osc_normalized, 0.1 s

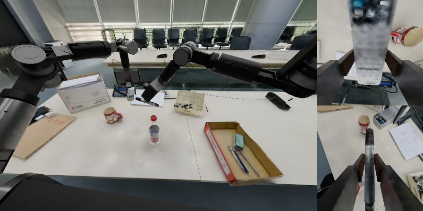R 580 132 281, 22 53 -82, 93 -38 0, 16. L 720 267 223, 0 0 -100, -25 97 0, 48. Base. Head 7 40. Camera 130 8 627, 76 9 -64, 12 -99 0

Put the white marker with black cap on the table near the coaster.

[0.000, 0.000, 0.000, 0.000, 0.000, 0.000, 1.00, 0.000, 0.000, 0.000, 0.000, 0.000, 0.000, 0.88, -0.001, 0.031, 0.008, 0.000, 0.000]
